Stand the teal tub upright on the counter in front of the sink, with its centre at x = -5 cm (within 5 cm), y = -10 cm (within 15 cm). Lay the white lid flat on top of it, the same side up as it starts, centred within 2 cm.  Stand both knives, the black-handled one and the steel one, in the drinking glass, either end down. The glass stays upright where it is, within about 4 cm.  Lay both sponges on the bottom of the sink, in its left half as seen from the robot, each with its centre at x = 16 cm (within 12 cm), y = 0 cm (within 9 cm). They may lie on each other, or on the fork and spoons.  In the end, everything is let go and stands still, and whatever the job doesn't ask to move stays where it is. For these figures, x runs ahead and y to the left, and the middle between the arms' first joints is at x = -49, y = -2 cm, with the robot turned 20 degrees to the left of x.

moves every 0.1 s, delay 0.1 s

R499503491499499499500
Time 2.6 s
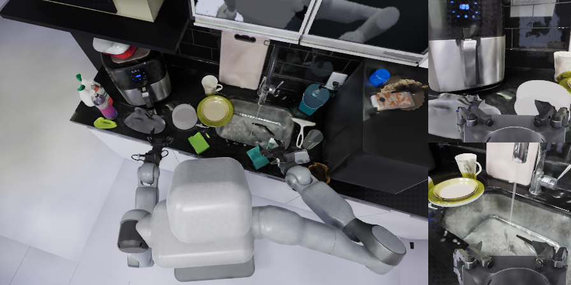C568 R562787370473559576595500533090e624703239 L425787392507527596600500493089e418781234

R498506482498499499500
R496517462492495496500
R495528446486492493500
R498526446484492493500
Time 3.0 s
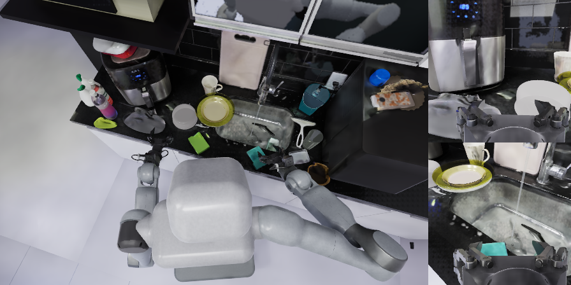C568 R560794356472569567592499540090e623701235 L425787392507527596600500493089e418781234

R500522451483491493500
R500513476490494495500
R498506498496497497500
R497503503e505496516
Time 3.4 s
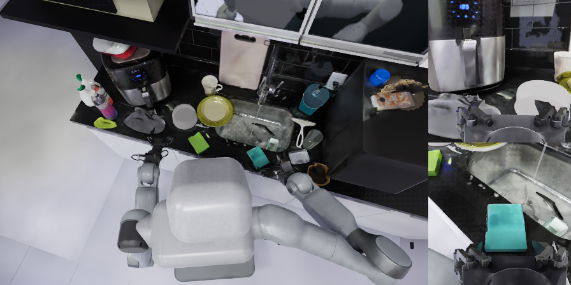C568 R560801344472581552588500548090e622697233 L425787392507527596600500493089e418781234

R498499504e503495510
hold
hold
hold
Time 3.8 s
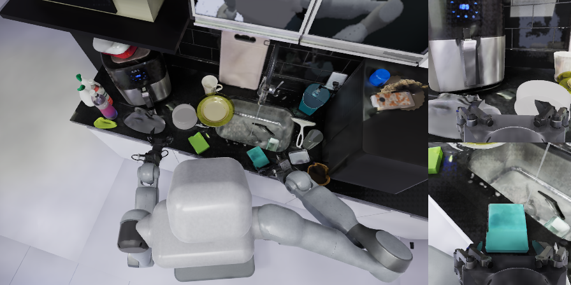C568 R559801345472581551587500548090e624697238 L425787392507527596600500493089e418781234

hold
R495508510499501500500
R490516519499502500500
R485520522
R484521521
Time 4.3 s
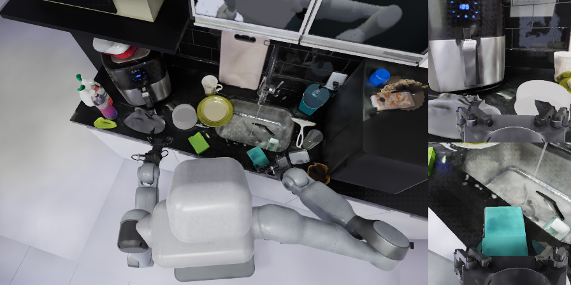C568 R557806351473581552589500546090e626698247 L425787392507527596600500493089e418781234

R488516515
R491511509
R496506505
R498504503
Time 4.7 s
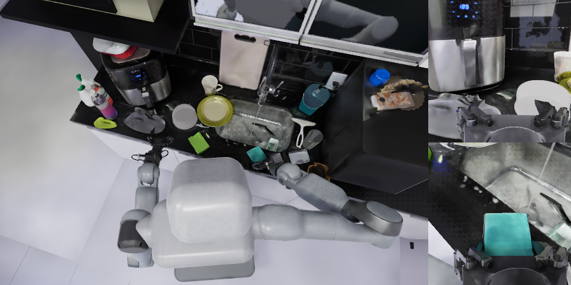C568 R554810356473581551588500547090e627700259 L425787392507527596600500493089e418781234

R499502501500500500460
R499502500500500500460
R500501499499500500460
R500501498499500500460
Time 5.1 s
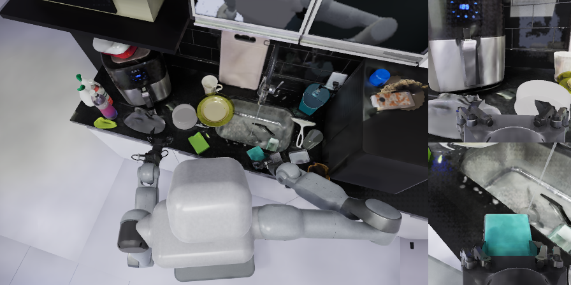C568 R553811357473581551588500547075e627700261 L425787392507527596600500493089e418781234

R500501499500500500460
R500501499500500500460
R500494500
R500486501
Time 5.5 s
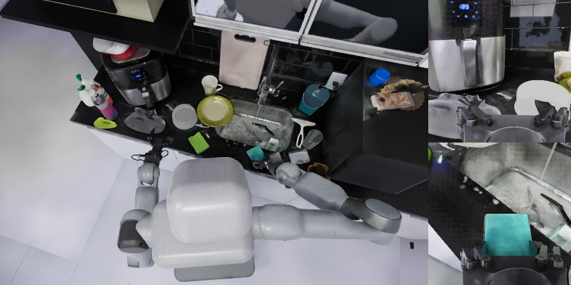C568 R553810356473582551588500547075e627700260 L425787392507527596600500493089e418781234

R499472505
R499463508
R499474508
R500488506
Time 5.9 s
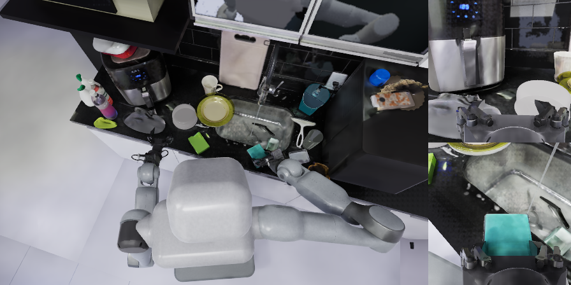C568 R553800357473582551588500547075e627700255 L425787392507527596600500493089e418781234

R500497502
R500498501
R499498501
R500498501
R500498502
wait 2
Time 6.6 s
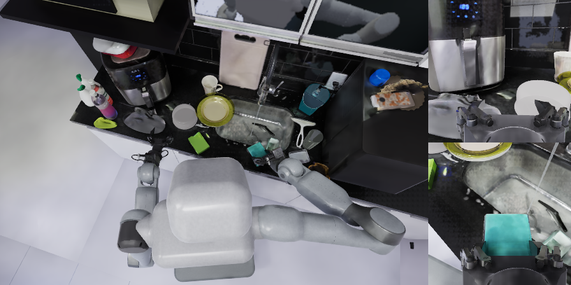C568 R553800358473582551588500547075e627700254 L425787392507527596600500493089e418781234

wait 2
R499498504
R499496507
R494499529500499500490
R490503548499498500490
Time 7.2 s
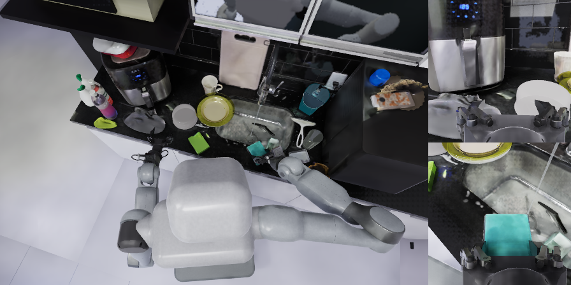C568 R553799360473582551589501546075e627700258 L425787392507527596600500493089e418781234

R485506561498493500490
R482509564497491500490
R482514564498490500490
R479517561499488500490
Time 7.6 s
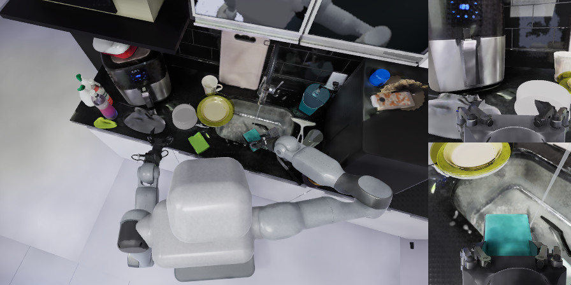C568 R547803386466583544583505555075e623700287 L425787392507527596600500493089e418781234

R480525551500489499490
R480530544501490499490
R481542530501491499490
R484551522502492498490
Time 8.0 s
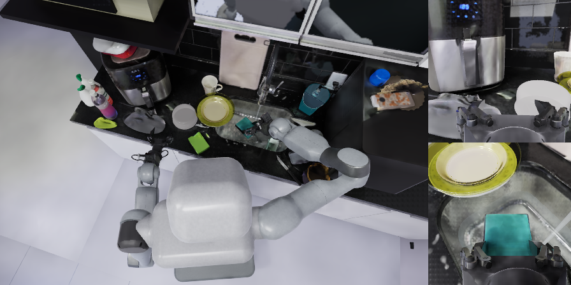C568 R540811404460582541576504565075e615701307 L425787392507527596600500493089e418781234

R486563511501494498490
R487569507500496498490
R489570501
R490566499
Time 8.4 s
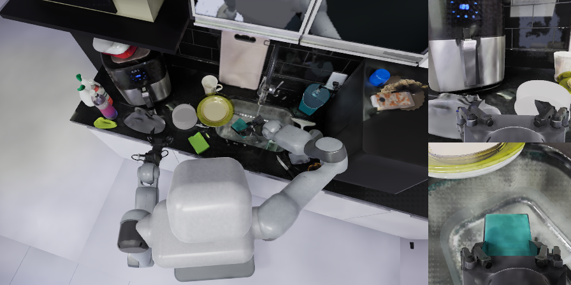C568 R535836412459581542571500570075e604711322 L425787392507527596600500493089e418781234

R493550498
R495536497
R497522499
R498515499
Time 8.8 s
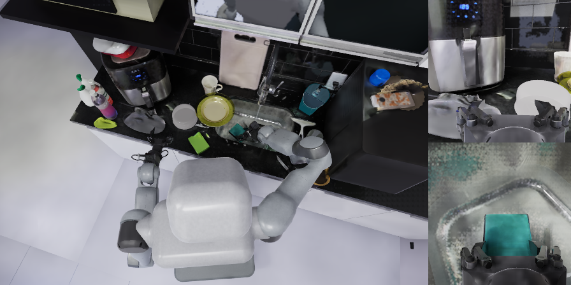C568 R533851411459582540571501571075e596720327 L425787392507527596600500493089e418781234

R498507499500500500515
R498503499500500500515
R499501499500500500513
hold
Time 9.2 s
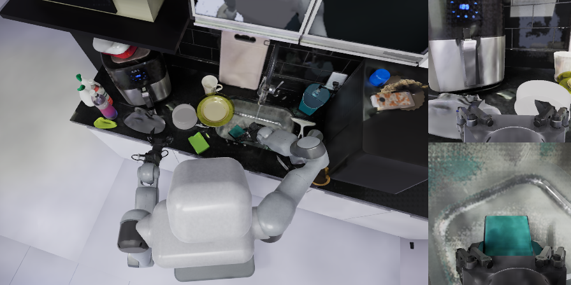C568 R533853411459582540571500571088e595722327 L425787392507527596600500493089e418781234

hold
hold
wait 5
R503489497
R506479495
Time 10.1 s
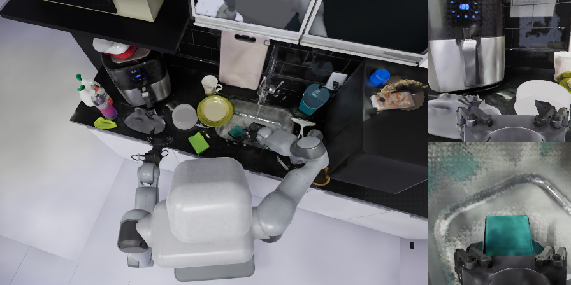C568 R532852410459582540571501571089e597720326 L425787392507527596600500493089e418781234

R515466494499498499500
R522460493498495498500
R531458496497491495490
R539461497495488492490
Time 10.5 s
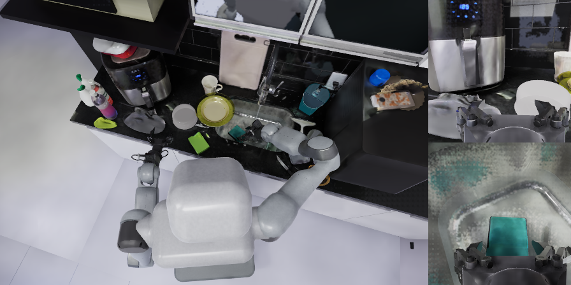C568 R538839406458585533564502577086e603711323 L425787392507527596600500493089e418781234

R546465501494489490473
R551469503494491488479
R555478503496497487466
R556484503497501486477
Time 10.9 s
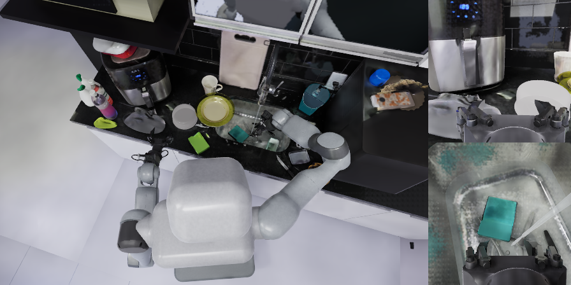C568 R554828404467592520554501584058e605701321 L425787392507527596600500493089e418781234

R556495499498507486475
R554501501501512487486
R548511498503516489492
R544517498504518489500e501499499
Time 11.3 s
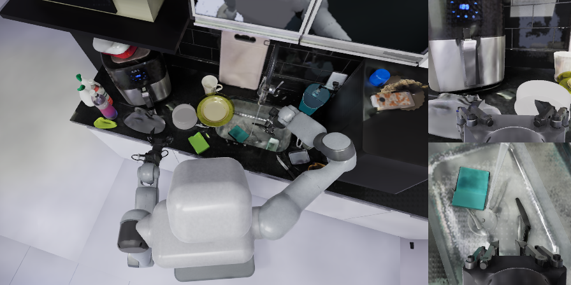C568 R579827406491597523565488575029e607698319 L425787392507527596600500493089e418781234

R532522497503515492500e495500506
R525523499502511493500
R513519502501506496500
R505515500499503499500
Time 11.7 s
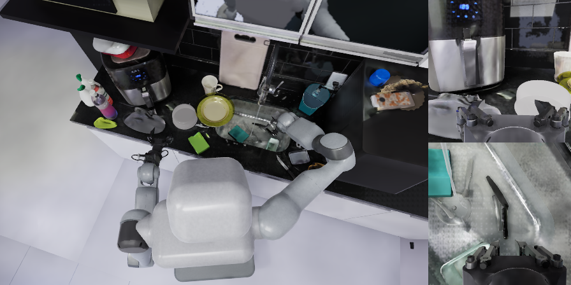C568 R588835405504596528575479563029e607699320 L425787392507527596600500493089e418781234

R501507502e493498508
R501502502e495496506
R503499501
R503499501
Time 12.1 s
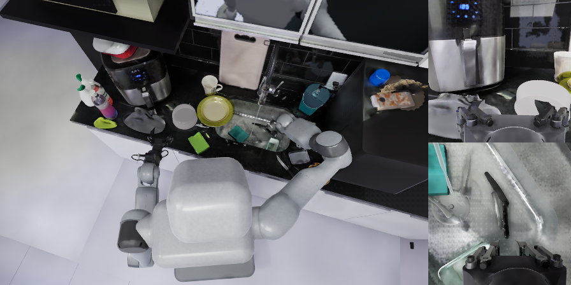C568 R588837406504596527576480561029e605700322 L425787392507527596600500493089e418781234

R503500500
R503500500
hold
hold
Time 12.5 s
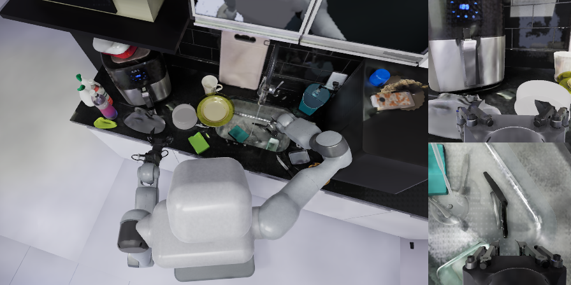C568 R589837406504596527576479561029e603700324 L425787392507527596600500493089e418781234

hold
R500515504495501497500
R500531509490503494500
R496540513492502495500
R495541513496501497500e456528529
R499530506e469518519
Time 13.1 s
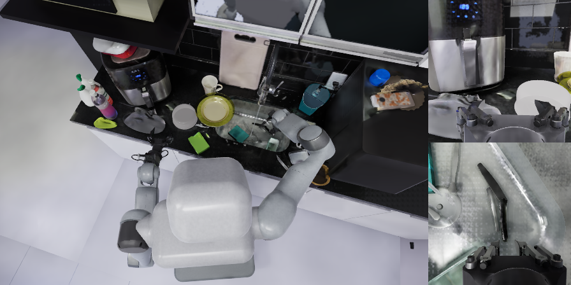C568 R590848410510598517578482560029e593707333 L425787392507527596600500493089e418781234

R502518502499499498500
R500509501
R500506499
R499504499
